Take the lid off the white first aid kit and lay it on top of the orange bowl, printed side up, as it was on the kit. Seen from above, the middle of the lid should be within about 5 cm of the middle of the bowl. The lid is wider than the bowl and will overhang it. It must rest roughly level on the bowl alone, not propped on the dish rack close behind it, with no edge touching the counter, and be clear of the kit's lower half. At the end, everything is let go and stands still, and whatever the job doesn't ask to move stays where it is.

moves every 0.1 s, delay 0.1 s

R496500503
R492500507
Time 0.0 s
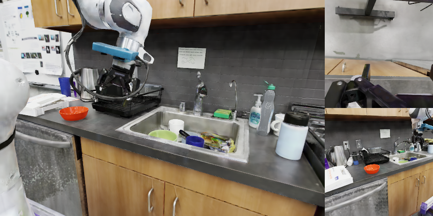C516 R459541393472594480409481536088e418433312

R479500517501500499500
R467499527502500498500
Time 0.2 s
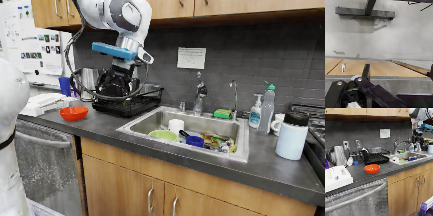C516 R458541394472594480409481535088e418433312

R452499541504501496500
R441499550505501495500
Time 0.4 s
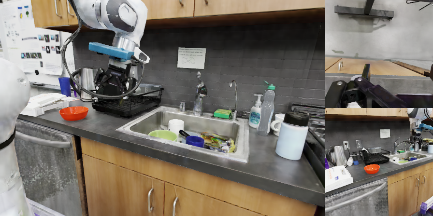C516 R454541397473594480408481535088e418433313

R434499555506502494460
R431500557506502493460
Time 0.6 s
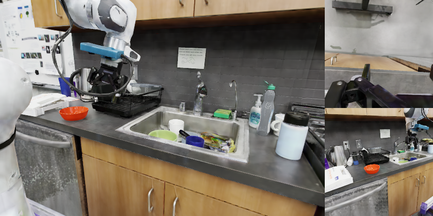C516 R445540405476596482407483534087e417433313

R431500558507502492460
R432499559507502492460
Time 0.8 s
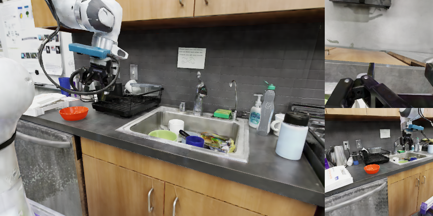C516 R435540413480597485407486533072e416433314

R432498561508502492461
R433498562508502493470
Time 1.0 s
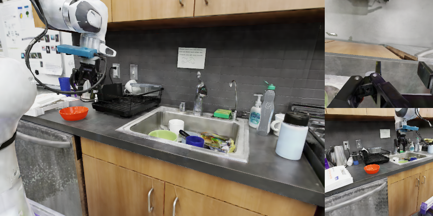C516 R424540420485598489406490532054e415433316

R432499563508502493480
R433499564508502492489
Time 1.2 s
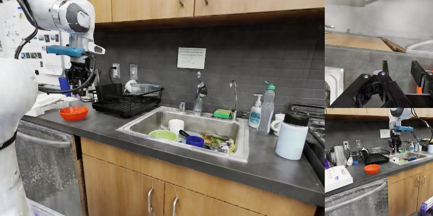C516 R414540429489599494406492532036e414433320

R434500565507502491500
R435500565507501490500
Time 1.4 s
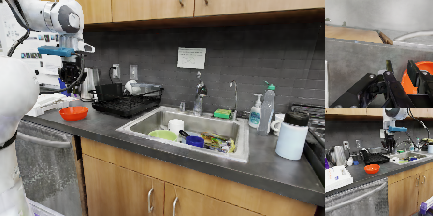C516 R403539437493600498405494532029e413433325

R434501566507501490500
R433501568508501491500
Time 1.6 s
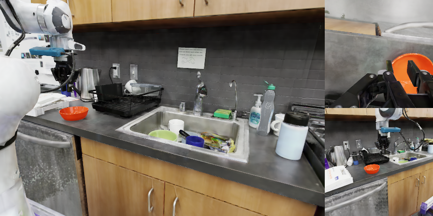C516 R393539445499600502405498532029e412433332

R432502569508501491500
R432502569507501492500
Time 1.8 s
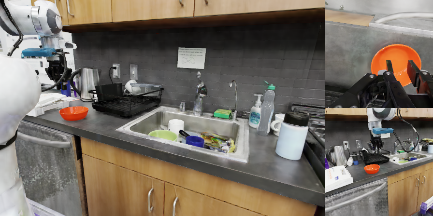C516 R383539453504600507405502531029e411435339

R431505570507502493500
R431508569506502493500
